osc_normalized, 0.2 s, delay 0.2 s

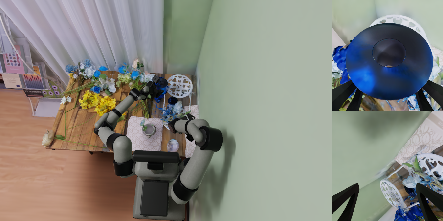R 313 -172 321, 56 -53 -64, -33 56 -76, 89. L 587 39 275, 58 -58 -57, -70 -71 2, 71. Camera -160 -37 1362, 46 1 -89, 6 -100 2

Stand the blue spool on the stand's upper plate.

[0.000, 0.000, 0.000, 0.000, 0.000, 0.000, -1.00, 0.139, -0.237, -0.080, 0.003, -0.003, 0.130, -0.22]
